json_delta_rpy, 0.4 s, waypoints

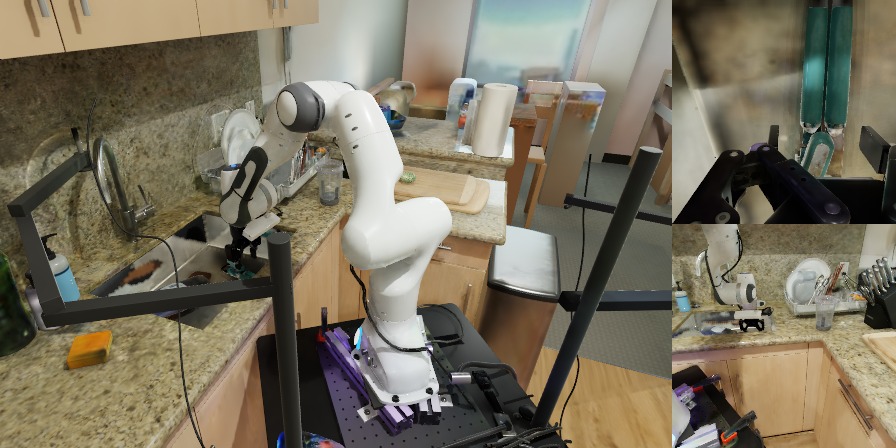R 511 309 66, 2 -1 -100, -69 72 -2, 71. Camera -659 302 845, 85 -22 -49, -25 -97 1

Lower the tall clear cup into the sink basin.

{"arm": {"position": {"x": 34.4, "y": -90.2, "z": 158.2}, "rotation": {"roll": 0.0, "pitch": 1.5, "yaw": 0.2}, "grip": 0.68}}
